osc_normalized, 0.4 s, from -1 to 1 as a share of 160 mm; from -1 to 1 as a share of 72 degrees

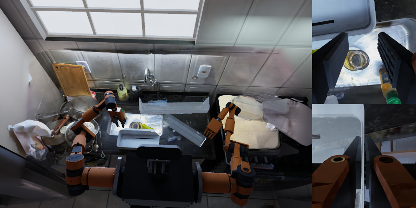R 348 -313 179, -68 52 -51, -60 -80 -1, 2. L 416 285 263, -12 -6 -99, 14 99 -8, 34. Camera -169 -3 1473, 54 3 -84, 5 -100 0

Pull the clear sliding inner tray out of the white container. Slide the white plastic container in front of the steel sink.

[0.000, 0.000, -0.010, -0.002, 0.000, -0.001, 0.16, 0.000, 0.000, 0.000, 0.000, 0.000, 0.000, 0.03]
